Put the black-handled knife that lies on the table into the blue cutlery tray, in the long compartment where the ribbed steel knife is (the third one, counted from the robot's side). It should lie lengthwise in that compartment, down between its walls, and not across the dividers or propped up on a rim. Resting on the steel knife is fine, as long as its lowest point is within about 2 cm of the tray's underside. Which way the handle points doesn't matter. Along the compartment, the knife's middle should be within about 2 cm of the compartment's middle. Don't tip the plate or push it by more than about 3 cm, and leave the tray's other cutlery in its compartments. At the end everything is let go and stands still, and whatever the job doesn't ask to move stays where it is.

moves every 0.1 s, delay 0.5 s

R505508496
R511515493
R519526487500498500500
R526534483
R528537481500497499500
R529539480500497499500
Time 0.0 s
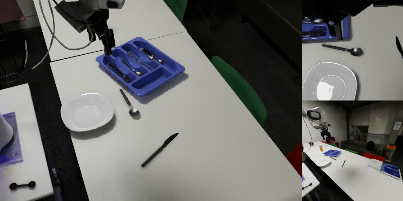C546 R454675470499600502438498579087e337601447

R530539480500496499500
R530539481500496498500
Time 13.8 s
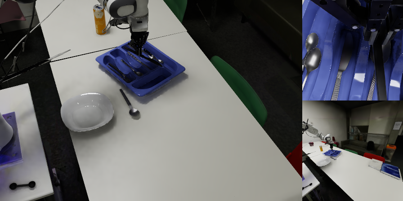C546 R481752565500600500563500578011e388637508

R500504517501504501490
R500503515500503501490
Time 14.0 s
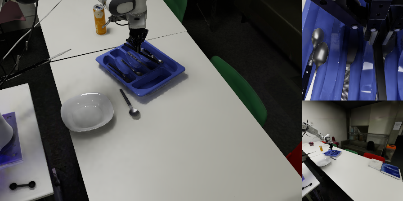C546 R479752571500600499569500573011e388640511

R500503515
R499503515
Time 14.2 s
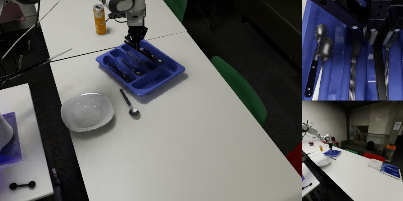C546 R479753575500600499572500569011e387642512

R499504515
R498504515501502500490
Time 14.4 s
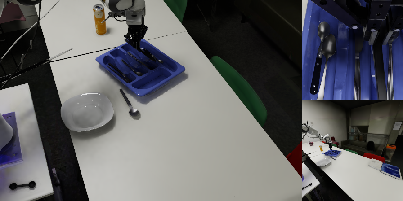C546 R478753577501600499574500567011e387643513

R499503512
R499503509
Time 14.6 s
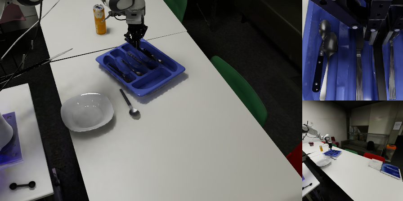C546 R478753578500600499575500567011e388644514

R500503506
R501503505
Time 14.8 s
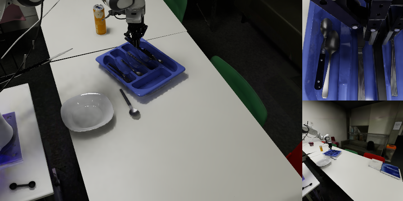C546 R478753580500600499575500566011e388645514

R501503504
R501503504
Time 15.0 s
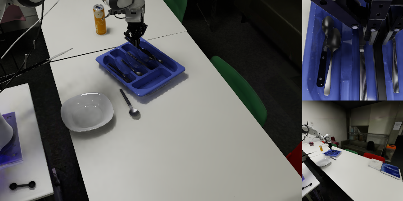C546 R478753581501600499575500566011e388645515

R501502504
R500502503
